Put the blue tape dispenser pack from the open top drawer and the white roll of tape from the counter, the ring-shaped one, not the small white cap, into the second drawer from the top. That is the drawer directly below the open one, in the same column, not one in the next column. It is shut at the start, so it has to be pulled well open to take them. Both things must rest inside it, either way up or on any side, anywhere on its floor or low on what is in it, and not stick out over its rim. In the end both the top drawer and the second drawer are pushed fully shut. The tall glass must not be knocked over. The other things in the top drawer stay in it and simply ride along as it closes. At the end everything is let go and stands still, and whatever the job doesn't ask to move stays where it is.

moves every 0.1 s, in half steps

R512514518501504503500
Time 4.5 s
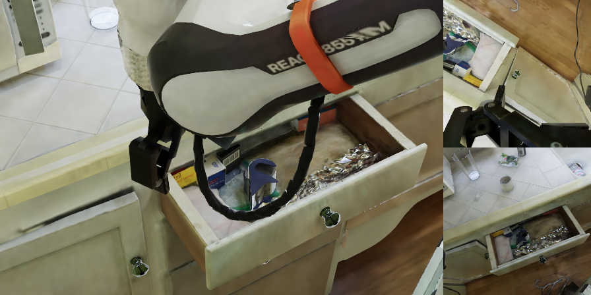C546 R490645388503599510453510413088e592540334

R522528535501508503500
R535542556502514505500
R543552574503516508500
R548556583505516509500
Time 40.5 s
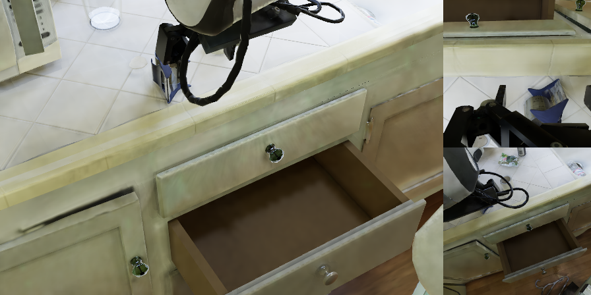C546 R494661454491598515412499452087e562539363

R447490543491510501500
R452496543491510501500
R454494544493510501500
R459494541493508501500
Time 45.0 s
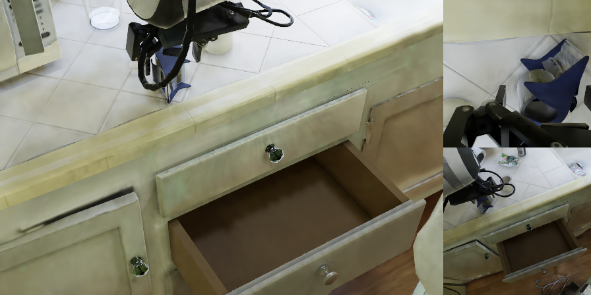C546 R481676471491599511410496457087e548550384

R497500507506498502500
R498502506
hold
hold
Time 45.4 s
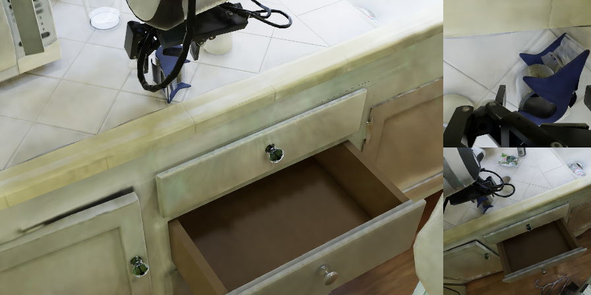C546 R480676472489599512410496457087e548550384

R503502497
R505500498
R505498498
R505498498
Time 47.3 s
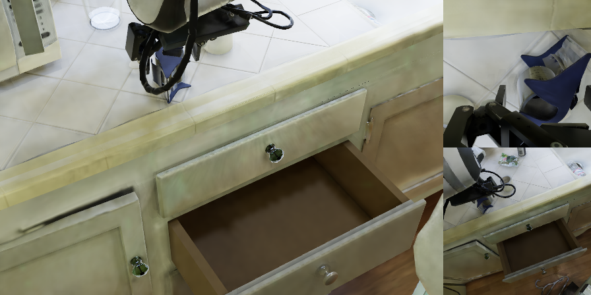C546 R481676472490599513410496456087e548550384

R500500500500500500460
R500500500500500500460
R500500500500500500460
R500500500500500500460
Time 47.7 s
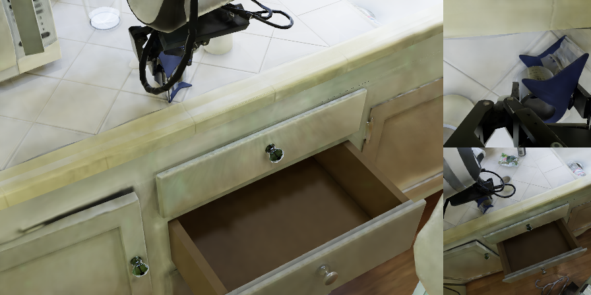C546 R481676472490599513410496456060e548550384

R500502500500500500460
R500500500500500500460
R500500500500500500460
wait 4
R503476497
R507450494
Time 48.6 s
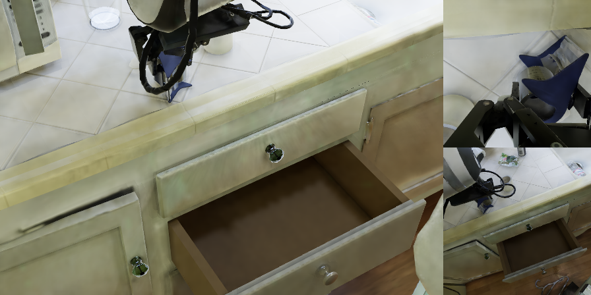C546 R481675472489599513410496456060e549549383

R531438483502500496490
R556434469
R576440458500498494490
R592458452499498491490
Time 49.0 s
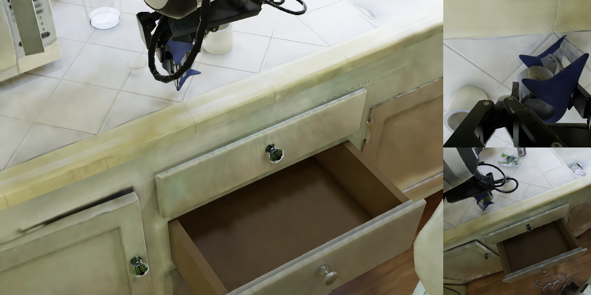C546 R486667470490598515410498456060e553545377

R600474448499498491490
R605486446499498491490
R585492457500498494490
R583490461502498494490
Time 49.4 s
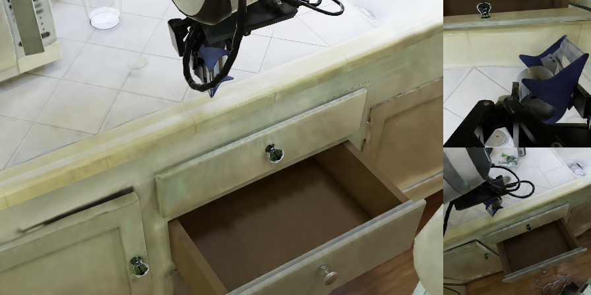C546 R499666463494599515411501455060e560541369

R584490464502498494490
R591488464504498495490
R574488473
R576488473
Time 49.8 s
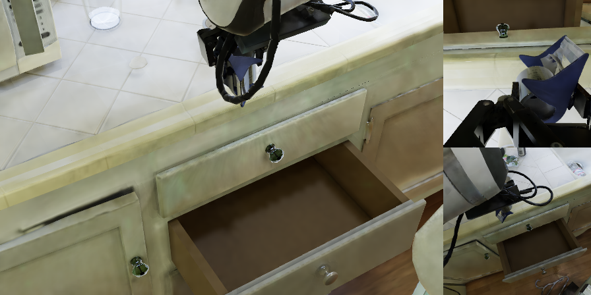C546 R509666458497599515411504455060e564539364

R579490472
R588492470504498500490
R575490477
R576500480506496502490
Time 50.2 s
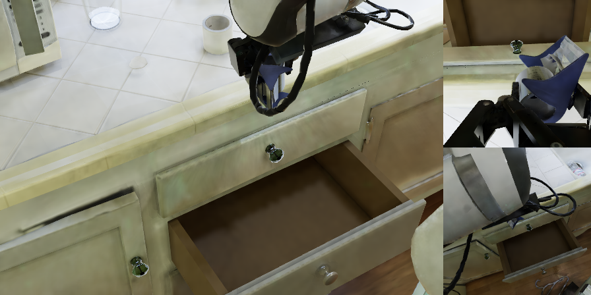C546 R522666453498599515411505454060e570537357

R576510480506496502490
R586522482
R570518488
R561534495
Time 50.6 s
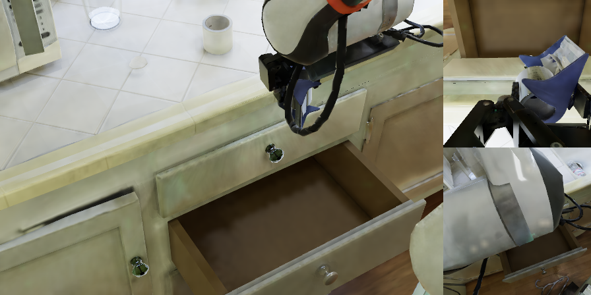C546 R532670449497599515412505453060e574537354

R552548504504498500490
R555564508
R544556514
R538568522503498497490
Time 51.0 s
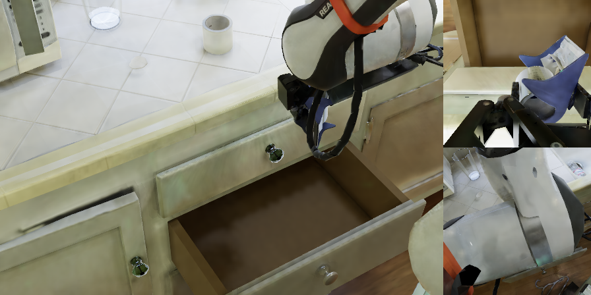C546 R539678447496599516412505453060e573537357

R531578530
R531592535
R527580533501498498490
R529586534
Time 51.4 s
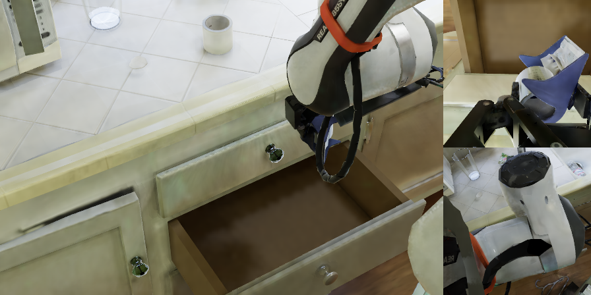C546 R542689447497599517413506451060e568539367

R528588538501500498490
R525596543
R520582541
R517588542501500498490
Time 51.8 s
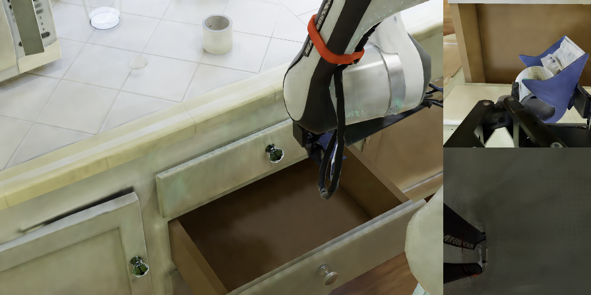C546 R546699448498599517414506450060e563544379

R517594542
R517602542
R514588538
R511596535502500501490
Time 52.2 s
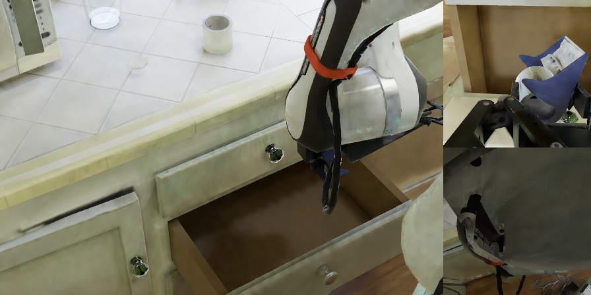C546 R549711450498599517414507449060e560551392

R507600535
R506608533
R505594530
R503600529
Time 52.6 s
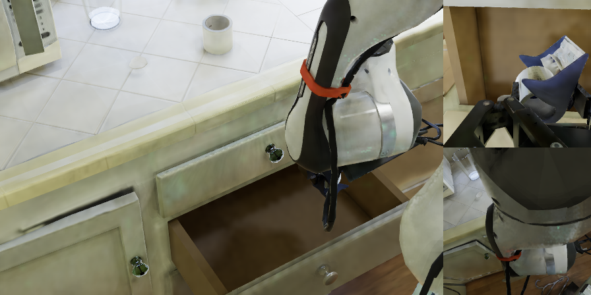C546 R550722451499599517414508449060e558561403

R499604528500502504490
R497612527500502506490
R498596525500500506490
R498602525499502508490
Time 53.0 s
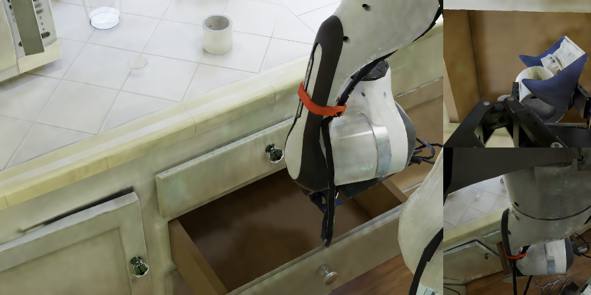C546 R550733452498599516414507449060e558570411

R496606524499502508490
R494614524499502508490
R495598522501502509490
R496600520501502509490
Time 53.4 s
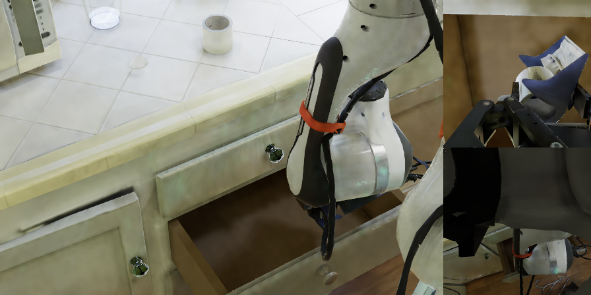C546 R551746452496599514414504449060e560582419

R494594519501502509490
R494590519501502507490
R494582519501502507490
R495574517501502507490
